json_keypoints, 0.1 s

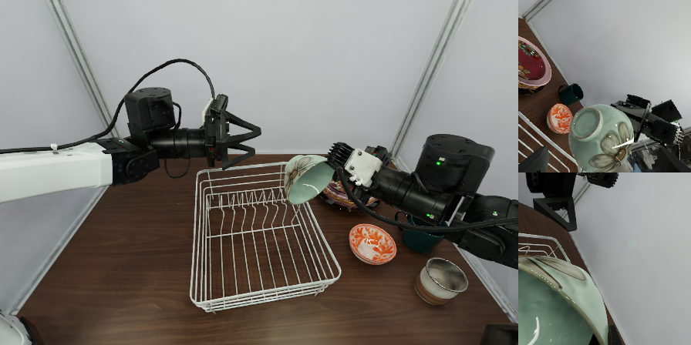R 282 -136 306, 74 67 -11, 53 -48 70, 4. L 317 20 329, 16 -98 -7, -50 -15 85, 84. Camera -87 5 582, 77 0 -63, 0 -100 0
{"right": {"points": [193.6, -215.6, 319.2, 275.8, -130.1, 297.6, 288.5, -141.5, 314.2]}, "left": {"points": [298.2, 138.3, 337.8, 291.5, 12.7, 373.1, 343.5, 27.8, 284.8]}}

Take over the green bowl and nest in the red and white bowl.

{"right": {"points": [202.1, -232.7, 320.9, 287.6, -156.7, 283.1, 300.0, -167.7, 294.4]}, "left": {"points": [289.1, 156.4, 339.9, 281.5, 30.0, 372.3, 333.1, 46.7, 284.1]}}
